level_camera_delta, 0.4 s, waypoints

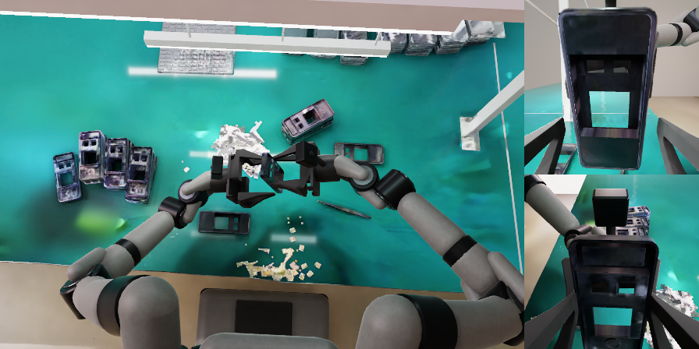R 35 950 311, -94 33 4, 4 0 100, 54. L 25 987 311, 94 -33 -4, -4 0 -100, 75. Camera 1169, 1 95 31, 100 -1 0

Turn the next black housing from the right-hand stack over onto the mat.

R499500500500500500490 L502501500500500501471
